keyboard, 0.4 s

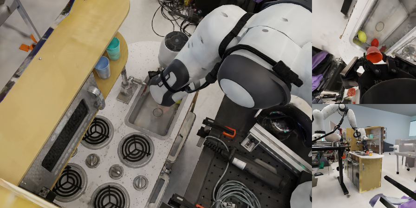R 36 991 601, -7 98 21, -97 -1 -25, 58. Camera 1045, 0 89 45, 100 0 0

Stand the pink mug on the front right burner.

> a18 r1 s42 q1 x41
